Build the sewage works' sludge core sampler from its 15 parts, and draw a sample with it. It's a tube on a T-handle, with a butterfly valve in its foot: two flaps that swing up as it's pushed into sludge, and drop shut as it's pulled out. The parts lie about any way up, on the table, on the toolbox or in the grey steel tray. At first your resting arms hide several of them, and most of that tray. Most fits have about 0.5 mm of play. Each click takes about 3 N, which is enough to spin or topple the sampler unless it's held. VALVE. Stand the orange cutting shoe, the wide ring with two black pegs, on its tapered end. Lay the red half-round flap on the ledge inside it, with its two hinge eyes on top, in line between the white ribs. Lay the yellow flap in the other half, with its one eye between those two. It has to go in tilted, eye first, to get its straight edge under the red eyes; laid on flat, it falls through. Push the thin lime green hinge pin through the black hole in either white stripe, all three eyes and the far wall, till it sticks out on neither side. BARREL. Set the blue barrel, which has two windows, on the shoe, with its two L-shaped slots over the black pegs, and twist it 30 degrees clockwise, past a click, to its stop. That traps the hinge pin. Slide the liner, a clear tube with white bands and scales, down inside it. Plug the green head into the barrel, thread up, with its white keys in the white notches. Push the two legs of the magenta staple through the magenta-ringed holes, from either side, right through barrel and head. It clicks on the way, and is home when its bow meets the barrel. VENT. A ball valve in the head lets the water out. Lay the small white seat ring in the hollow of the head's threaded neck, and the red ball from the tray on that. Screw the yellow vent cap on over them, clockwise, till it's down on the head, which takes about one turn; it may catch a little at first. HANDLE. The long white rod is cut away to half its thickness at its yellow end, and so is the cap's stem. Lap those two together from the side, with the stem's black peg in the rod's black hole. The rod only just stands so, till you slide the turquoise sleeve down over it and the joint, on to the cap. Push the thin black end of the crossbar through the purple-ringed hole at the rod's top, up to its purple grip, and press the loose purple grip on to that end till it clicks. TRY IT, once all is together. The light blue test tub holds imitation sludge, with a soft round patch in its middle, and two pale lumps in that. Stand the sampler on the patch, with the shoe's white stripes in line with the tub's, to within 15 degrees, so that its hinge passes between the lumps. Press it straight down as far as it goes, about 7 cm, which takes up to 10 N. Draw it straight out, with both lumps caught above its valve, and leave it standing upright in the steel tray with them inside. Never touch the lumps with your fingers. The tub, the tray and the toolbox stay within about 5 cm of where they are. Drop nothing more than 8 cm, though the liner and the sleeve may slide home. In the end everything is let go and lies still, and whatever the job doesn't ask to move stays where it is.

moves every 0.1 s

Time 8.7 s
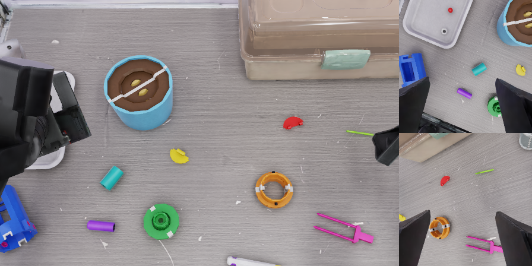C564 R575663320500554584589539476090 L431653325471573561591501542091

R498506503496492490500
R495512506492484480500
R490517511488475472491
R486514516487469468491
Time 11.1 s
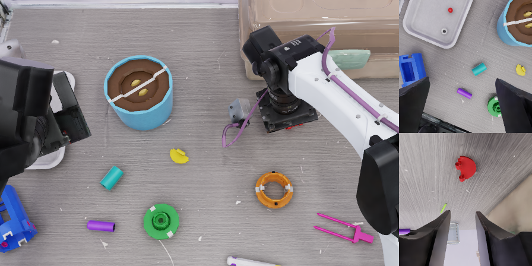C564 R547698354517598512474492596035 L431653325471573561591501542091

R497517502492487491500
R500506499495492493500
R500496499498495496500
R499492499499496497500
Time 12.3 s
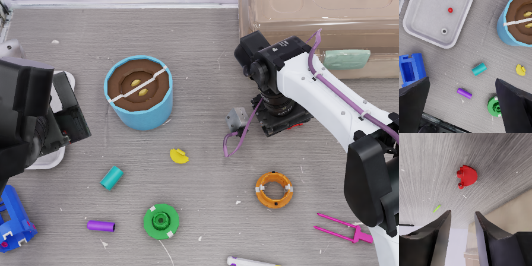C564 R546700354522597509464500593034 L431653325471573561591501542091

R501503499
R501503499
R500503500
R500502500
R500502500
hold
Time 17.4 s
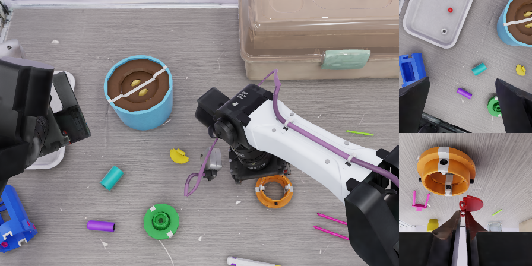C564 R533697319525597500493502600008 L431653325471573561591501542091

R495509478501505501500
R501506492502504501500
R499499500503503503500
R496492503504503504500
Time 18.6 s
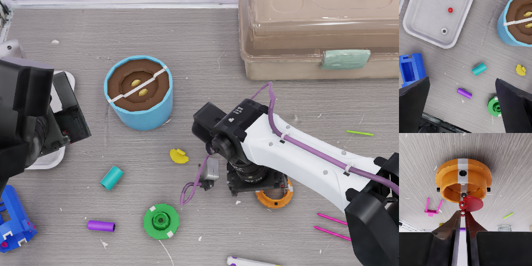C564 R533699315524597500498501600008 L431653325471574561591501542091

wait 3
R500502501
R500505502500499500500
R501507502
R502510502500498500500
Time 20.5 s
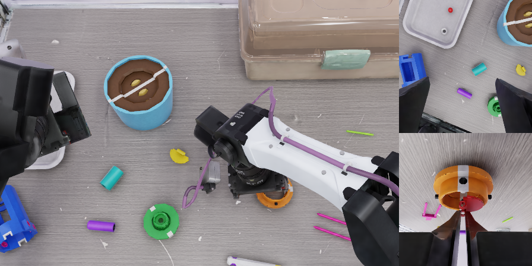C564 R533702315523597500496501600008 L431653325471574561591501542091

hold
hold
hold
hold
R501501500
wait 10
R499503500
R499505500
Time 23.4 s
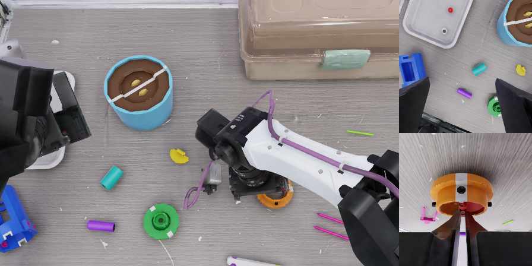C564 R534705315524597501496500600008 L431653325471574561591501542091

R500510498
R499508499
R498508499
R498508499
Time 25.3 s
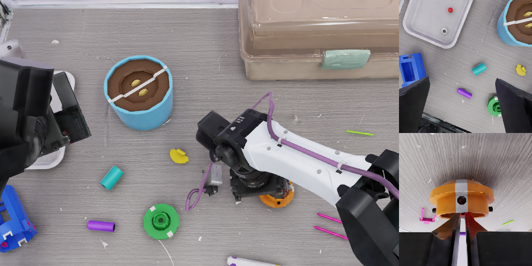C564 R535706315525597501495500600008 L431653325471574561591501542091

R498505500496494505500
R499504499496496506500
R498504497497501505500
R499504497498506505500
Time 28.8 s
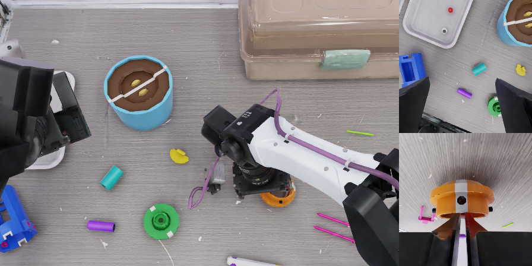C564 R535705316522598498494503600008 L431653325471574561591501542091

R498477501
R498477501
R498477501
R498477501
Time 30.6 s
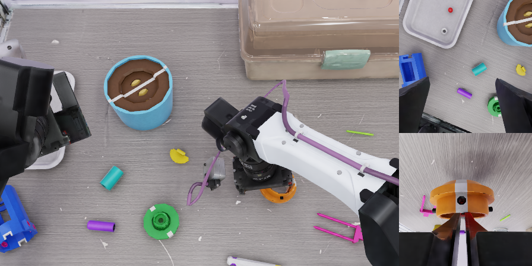C564 R535699316519598500493501600008 L431653325471574561591501542091

R502507500504504490500
R501510499504504487500
R500513499505504484500
R499512499504503485500
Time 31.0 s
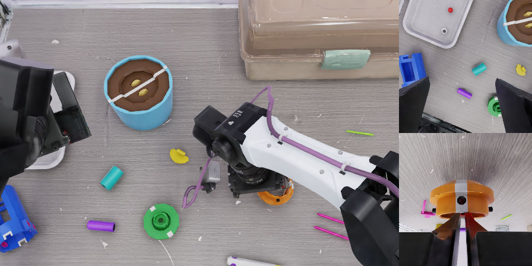C564 R533702315527596501495500600008 L431653325471574561591501542091

R500510499504502486500
R501507500503502489500
R502506501503501492500
R504504501502501494500
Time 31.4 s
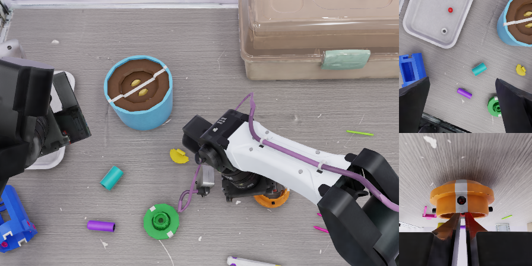C564 R532705315532595502496499600008 L431653325471574561591501542091

R504504501502500495500
R504504501502500495500
R505506500501500495500
R505505500501500494500
R505505500501500494500
R505505500501500494500
R505504500501500495500
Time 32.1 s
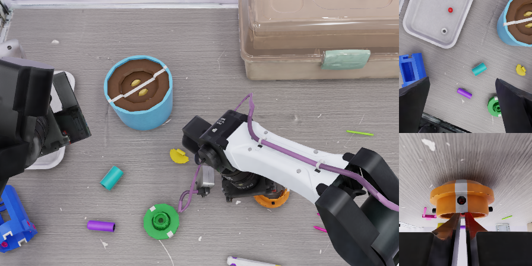C564 R532706315533594502496499600008 L431653325471574561591501542091

R505503500502500495500
R504502500501500496500
R503502499501500497500
R503501499
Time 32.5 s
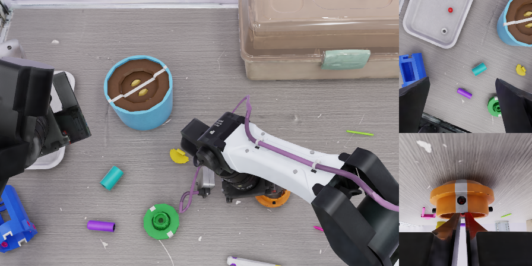C564 R532706316535593504496497600008 L431653325471574561591501542091

R503501499
R502501498
R502501498
R502501498
R502501498
R502501498
R502501498
R502501498
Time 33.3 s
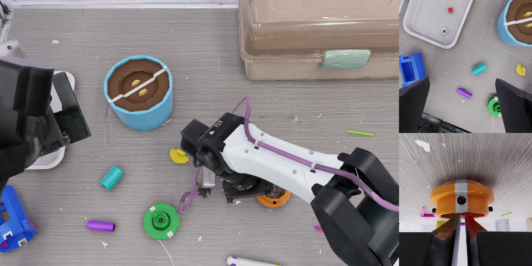C564 R533706316536593504496497600008 L431653325471574561591501542091

R501501499
hold
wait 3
R500500499
R500500499499500500505
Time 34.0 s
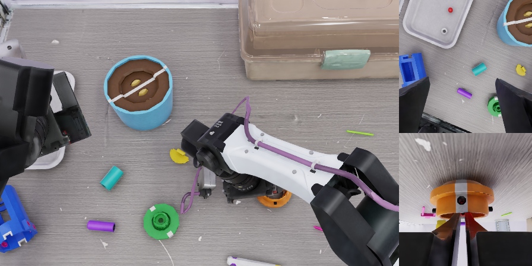C564 R533706315537593504496497600008 L431653325471574561591501542091

R499500499499500500505
hold
hold
hold
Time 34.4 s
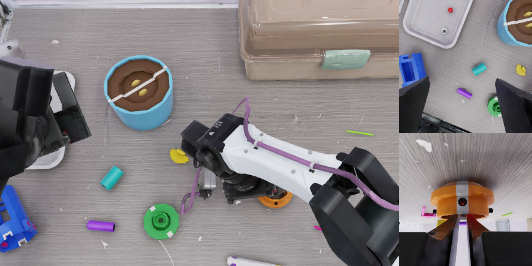C564 R533707315537593503496498600011 L431653325471574561591501542091

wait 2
R499499501
R499499501
R498499502
R498499502
R499499502
R499499502
R499499502
R499499502
R499499501
R499500501
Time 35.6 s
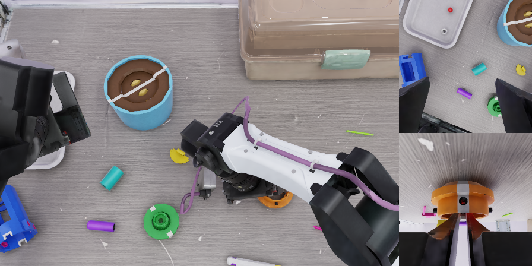C564 R533706315537593503496498600011 L431653325471574561591501542091

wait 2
R500496499500500499500
R501492497499500498500
R500485496
R500480495498500498500
R498477496499501499500
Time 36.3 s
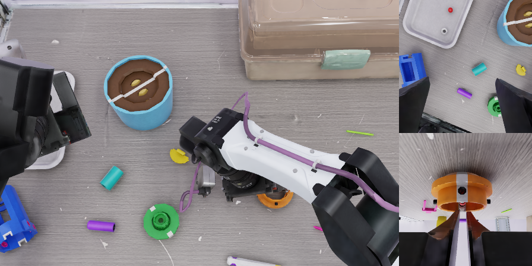C564 R533703315538593502496499600011 L431653325471574561591501542091

R495475496501502501500
R479482502506507509500
R464490508511511517500
R444493516516516527507
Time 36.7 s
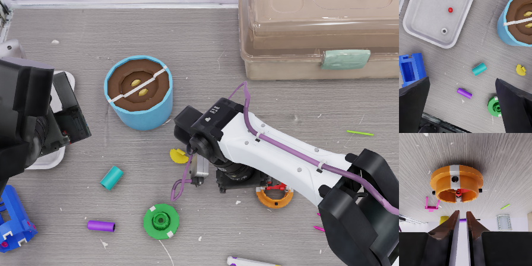C564 R528699317531595505503494600012 L431653325471574561591501542091

R429495522519519534507
R419493527519520539510
R414492530519520542506
R412490531517519544509
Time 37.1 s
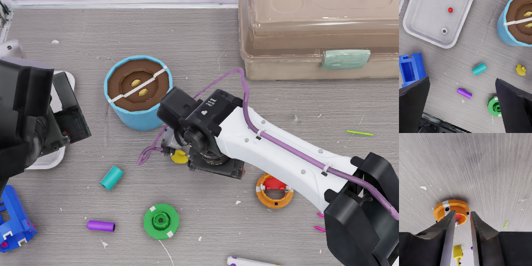C564 R510698325504598518524481595023 L431653325471574561591501542091

R411489531516519545505
R411486531515517545508
R411483532514515545505
R431496524510510534505
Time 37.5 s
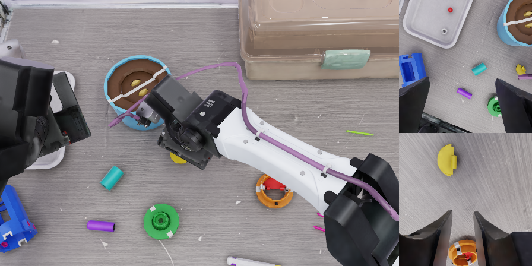C564 R490697333475591533546481587031 L431653325471574561591501542091

R452511516506506522500
R470515508503503513500
R481516502502501507500
R486509500502501506500
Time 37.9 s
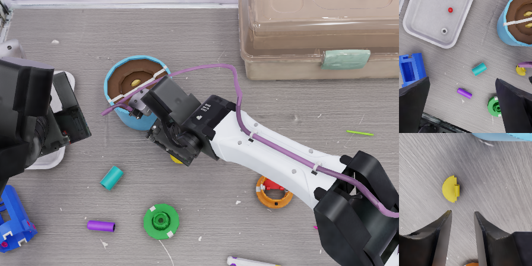C564 R484701336468588536551484584032 L431653325471574561591501542091

R486501501503500506500
R486499501503500506500
R486499500503500506500
R488499500502500505500
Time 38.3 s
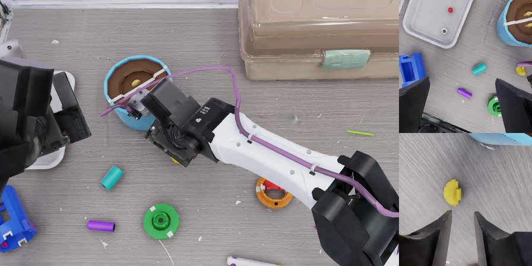C564 R483702336466586537552484584032 L431653325471574561591501542091

R491498500502500504500
R493495502502500503500
R497496503
R500497502
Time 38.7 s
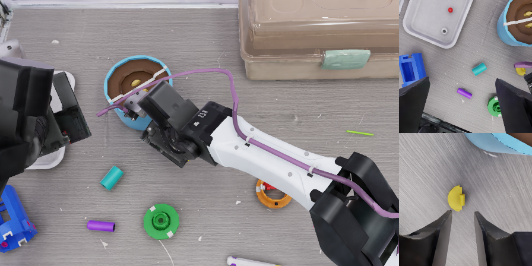C564 R481701336463585538552485584032 L431653325471574561591501542091

R501498501
R501498500
R502498500
R502498500
R502498500
R501498500
R501498500
R502498500
R502499500
R501498500
R499504503500500501494
R497510505501500501494
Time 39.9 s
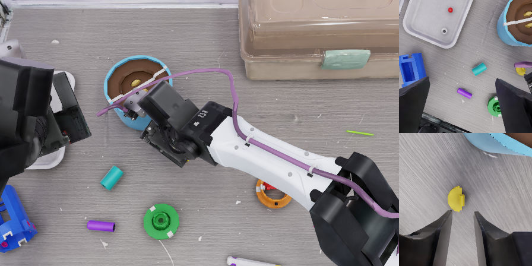C564 R480701336463585539552485584029 L431653325471574561591501542091

R496516505501500501489
R496522506500500501493
R497524506500501500493
R497526506
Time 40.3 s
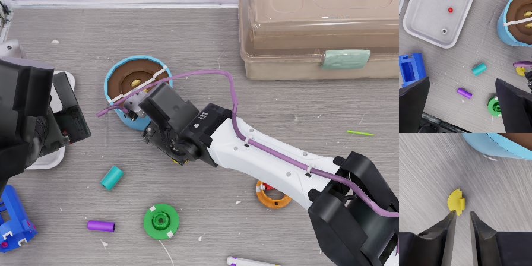C564 R480703337462584540553484584020 L431653325471574561591501542091

R499527505
R500526504
R500524504
R500523505499500499500
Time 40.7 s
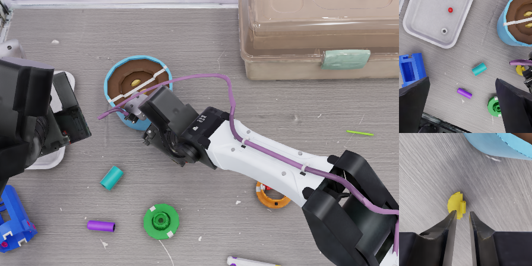C564 R479706337462584539553484584019 L431653325471574561591501542091

R500521504
R501520504
R501519503
R501518503
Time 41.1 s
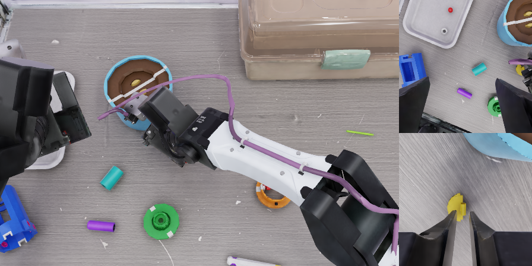C564 R479706337462584539553484584019 L431653325471574561591501542091

R501517503
R501517503
R502516503
R502511502
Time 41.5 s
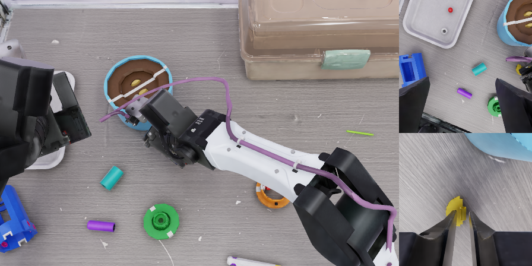C564 R480711338464585539553485584019 L431653325471574561591501542091

R501503501
R499498501
R499498500
R499498499
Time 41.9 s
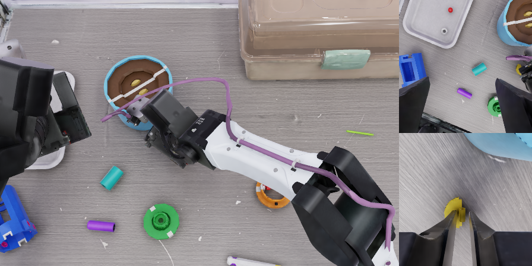C564 R480711338463585539553485584019 L431653325471574561591501542091

R499498499
R500498500
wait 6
R500498500500501500486
R500498500500501500486
R500498500500500500492
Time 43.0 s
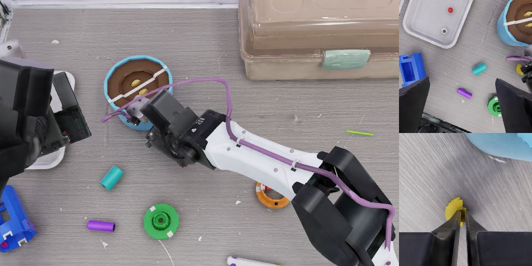C564 R480711338463585539553485584008 L431653325471574561591501542091

hold
hold
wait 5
R507490492496496496500
R515482484492492492500
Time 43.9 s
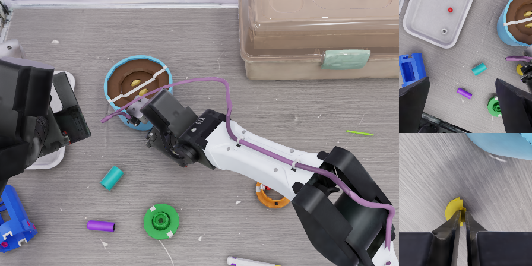C564 R480711337464586537551485584008 L431653325471574561591501542091

R532474473484481489500
R545467467479472488500
R556464463473467492500
R563460463471466496500
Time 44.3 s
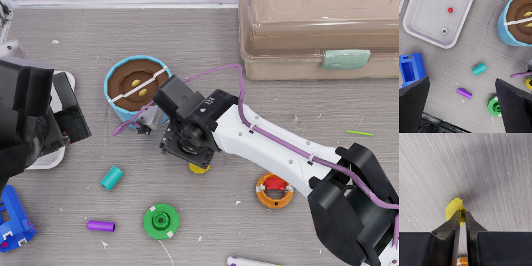C564 R493705330469595510531499595008 L431653325471574561591501542091

R563460462469468504500
R562462458467470510500
R560464460468476517500
R557466461470481523500
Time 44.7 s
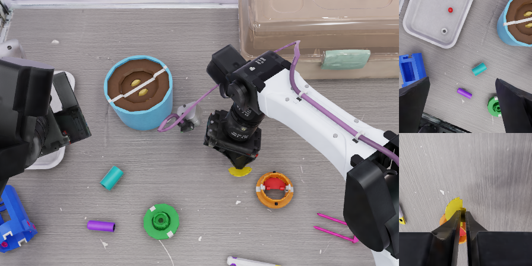C564 R513697324464590477509527596008 L431653325471574561591501542091

R553478466475490525500
R550491470479496524500
R533507475484500516500
R515518480489500508500
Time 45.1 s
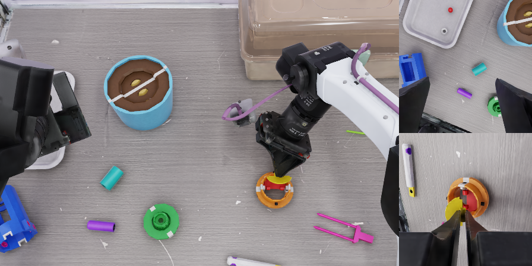C564 R531697320450578462503545589008 L431653325471574561591501542091

R499513484493499505500
R492506488496498505500
R492502491497499505500
R493501490496499504500
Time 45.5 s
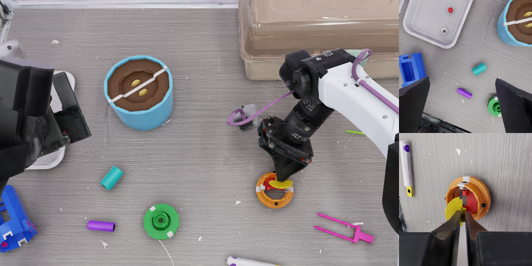C564 R531699319449577462502545589008 L431653325471574561591501542091

R494500489495499503500
R494499488495499503500
R495499489495499503500
R497500490496499501500
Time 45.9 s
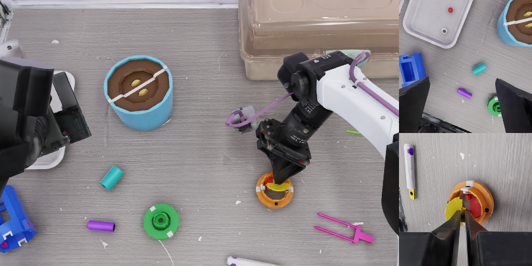C564 R530699317447575460500547588008 L431653325471574561591501542091

R499500494
R501500496
R502500497
R502500499
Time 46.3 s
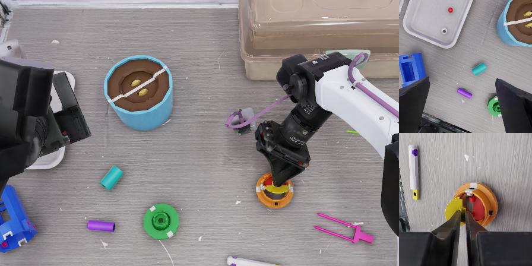C564 R529699316447574459499548588008 L431653325471574561591501542091

hold
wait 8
R499504502501501500500
R498507503
R498509501
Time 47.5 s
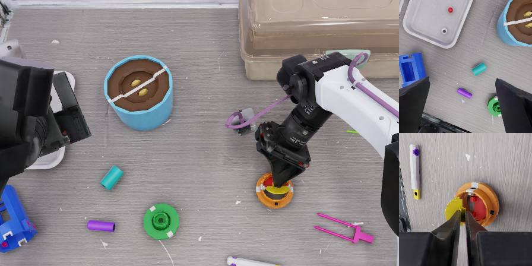C564 R529699316447574458499548587008 L431653325471574561591501542091

R498510499
R498509498
R498507499
R498505500
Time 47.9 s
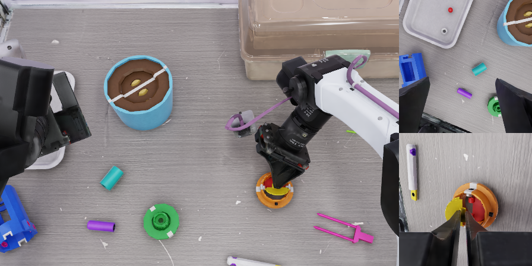C564 R529701316447574459499548588008 L431653325471574561591501542091

R498504500
R498504499
R498504499
R498503499
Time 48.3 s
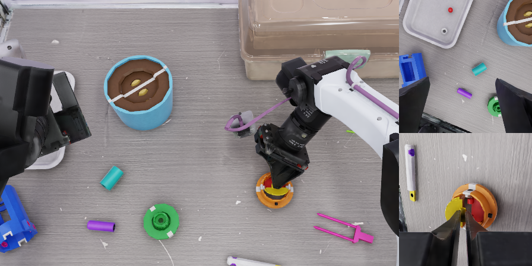C564 R529701316447574459499548588008 L431653325471574561591501542091

R499502499
hold
hold
hold
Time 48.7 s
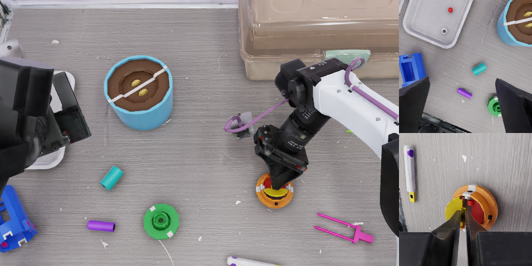C564 R529702316447574459500548588008 L431653325471574561591501542091

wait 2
R500500501
R500502502
R500503502
R500504502500501501500
R501505502
R501506501
R502505501
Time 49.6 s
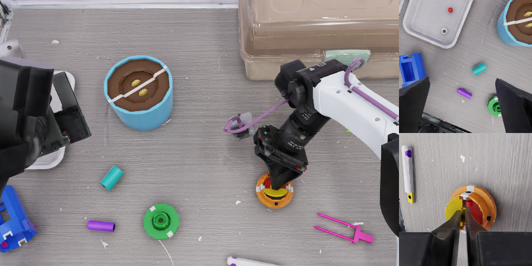C564 R529703316447575459500548588008 L431653325471574561591501542091

R501504501
R501503501
R501503501
R501502501
R501502501
R501502501
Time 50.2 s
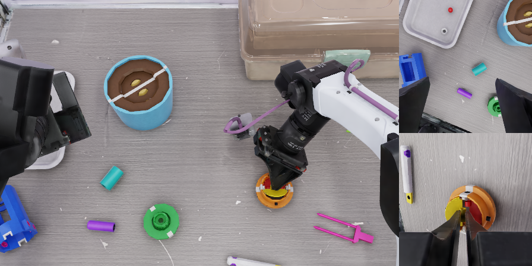C564 R529703316447575460500548588008 L431653325471574561591501542091

R501502501
hold
hold
hold
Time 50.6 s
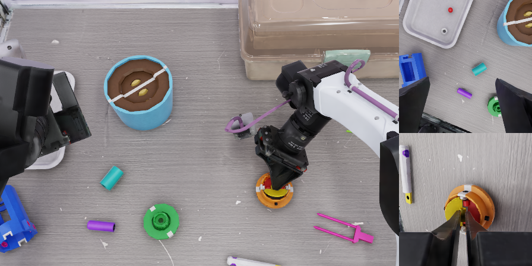C564 R529704316446574460500548588008 L431653325471574561591501542091

hold
R500500500
R500502500500499500500
R499503501501499500500
R498505503502499500500
R498506505506499500500
R498507505510499500500
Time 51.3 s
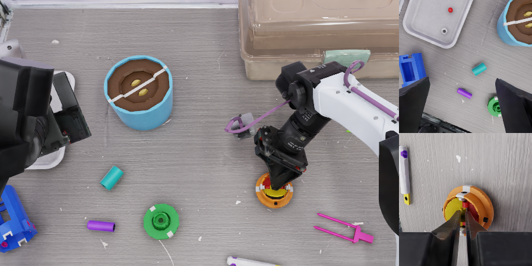C564 R529705316446574460500548588008 L431653325471574561591501542091

R498505505513499500500
R498500507516499500500
R497499508518498499500
R497499509519498498500
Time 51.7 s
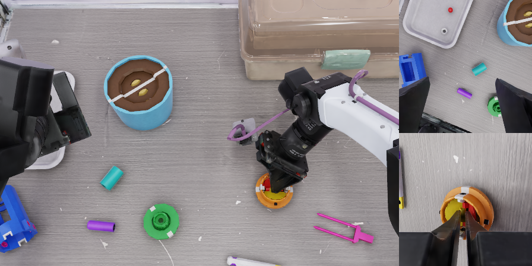C564 R529707315444576466501541591008 L431653325471574561591501542091

R497498509519498498500
R498497509519498498500
R499497509519499498500
R499497509520499498500
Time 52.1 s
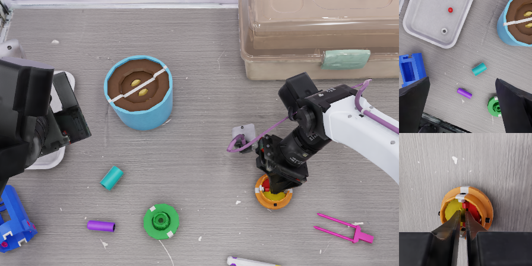C564 R529707315444579475500530595008 L431653325471574561591501542091

R499498509520499497500
R499498510520499497500
R500498510519500497500
R500498510519500497500
